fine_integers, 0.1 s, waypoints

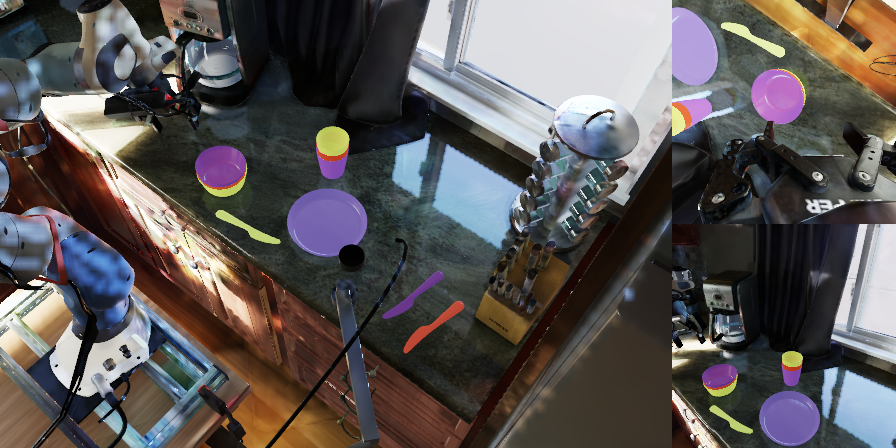R 370 145 182, 14 -22 -97, -54 80 -26, 87. Camera -148 -750 1292, 42 35 -84, 65 -76 0
36989,14498,18219,-8814,29104,-3862,8730

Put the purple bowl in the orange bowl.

36683,14637,18436,-8956,29045,-3785,8777
